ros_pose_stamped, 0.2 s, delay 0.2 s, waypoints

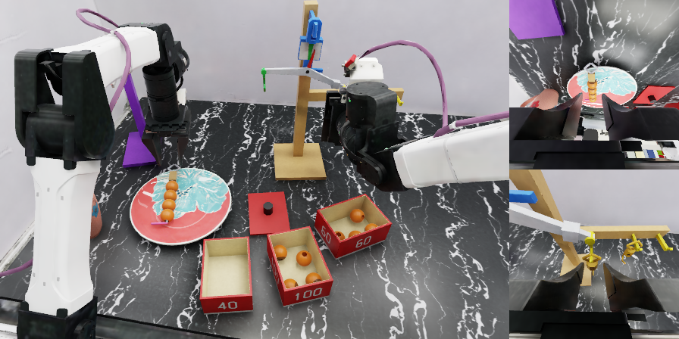R 483 -64 160, 98 14 -17, 14 -99 0, 42. L 401 293 88, 0 5 -100, 23 -97 -5, 41. Camera -106 12 552, 72 13 -68, 16 -99 -2
right_pose: {position: {x: 0.4832, y: -0.0642, z: 0.1598}, orientation: {x: -0.764, y: -0.054, z: -0.642, w: 0.044}}
right_gripper: {position: 0.0424}
left_pose: {position: {x: 0.4011, y: 0.2930, z: 0.0882}, orientation: {x: -0.993, y: -0.116, z: -0.002, w: 0.025}}
left_gripper: {position: 0.0409}

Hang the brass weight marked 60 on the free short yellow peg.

right_pose: {position: {x: 0.4830, y: -0.0636, z: 0.1634}, orientation: {x: -0.763, y: -0.053, z: -0.643, w: 0.044}}
right_gripper: {position: 0.0000}
left_pose: {position: {x: 0.4011, y: 0.2930, z: 0.0881}, orientation: {x: -0.993, y: -0.115, z: -0.004, w: 0.027}}
left_gripper: {position: 0.0416}
